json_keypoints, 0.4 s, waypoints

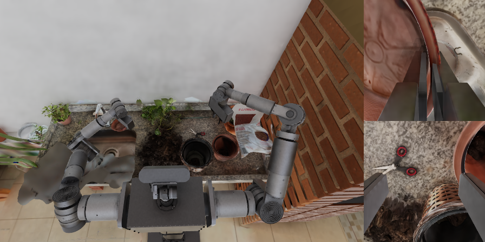R 505 -285 436, 1 1 -100, -85 -52 -1, 49. L 556 301 285, 9 3 -100, -65 -76 -8, 3. Camera -145 -36 1433, 54 -3 -84, -3 -100 2
{"right": {"points": [504.4, -286.8, 556.4, 534.5, -267.4, 436.9, 475.9, -303.1, 436.0]}, "left": {"points": [545.2, 297.4, 404.9, 548.7, 292.2, 284.5, 563.6, 309.5, 286.4]}}

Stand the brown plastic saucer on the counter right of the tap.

{"right": {"points": [504.4, -286.9, 556.5, 534.5, -267.6, 437.0, 476.2, -303.1, 436.1]}, "left": {"points": [566.7, 295.5, 340.4, 590.2, 301.5, 222.5, 606.6, 311.6, 228.0]}}
